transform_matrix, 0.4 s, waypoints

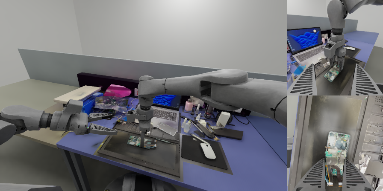R 260 15 30, -1 0 -100, 100 -6 -1, 57. L 200 170 205, 39 -85 -35, -91 -42 1, 119. Base. Camera -238 27 594, 89 0 -46, 2 -100 5
right matrix: 0.064 0.998 -0.006 0.260 0.998 -0.064 0.003 0.015 0.002 -0.006 -1.000 0.030; gripper: 0.057
left matrix: 0.152 -0.906 0.394 0.200 -0.313 -0.422 -0.851 0.170 0.937 0.006 -0.348 0.205; gripper: 0.119
base: 0.000 0.000 0.000

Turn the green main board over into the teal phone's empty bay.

right matrix: 0.061 0.998 0.000 0.261 0.998 -0.061 0.004 0.014 0.004 -0.001 -1.000 0.039; gripper: 0.053
left matrix: 0.153 -0.907 0.393 0.200 -0.315 -0.422 -0.850 0.170 0.937 0.006 -0.350 0.205
